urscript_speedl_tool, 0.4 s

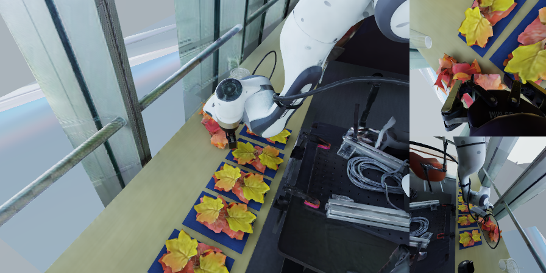R 97 647 710, 9 89 45, 16 43 -89, 83. Camera 682, 0 68 73, 100 0 0

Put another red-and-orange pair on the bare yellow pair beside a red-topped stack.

speedl(in_tool([-0.001, 0.000, 0.002, -0.01, 0.00, -0.01]), a=5)
rq_move(18)
